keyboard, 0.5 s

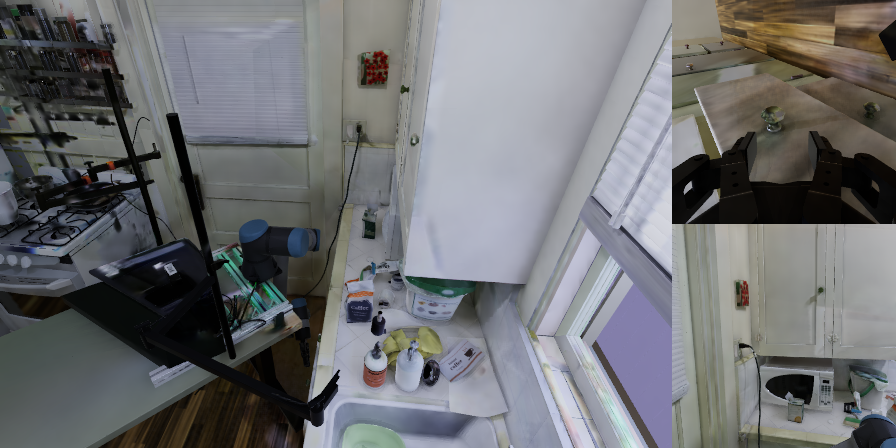R -137 1494 978, 18 49 -86, 8 86 50, 44. Camera 1055, 0 58 81, 100 0 0

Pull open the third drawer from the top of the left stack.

> d57 r46 w48 i23 e3 l15 x43
